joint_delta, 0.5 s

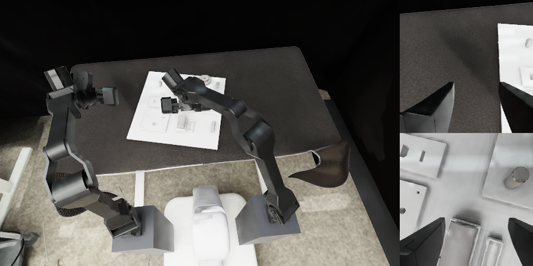R joints 37 126 104 -46 10 34, 427 38 82, 41 9 -91, 4 -100 -8, 52. L joints 19 94 73 -23 20 18, 448 342 197, 76 -11 -65, -13 -99 1, 38. Camera -116 7 841, 49 -2 -87, -9 -100 -2

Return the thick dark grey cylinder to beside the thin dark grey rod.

R537648759229481708500 L500500500500500500501
